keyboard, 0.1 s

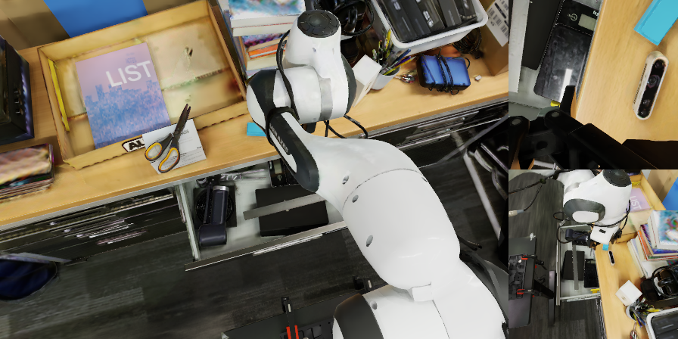R 82 875 404, -6 100 -4, -49 0 87, 88. Camera 1340, 0 95 30, 100 0 0

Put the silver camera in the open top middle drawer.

> d1 f9 w6 e2 l1
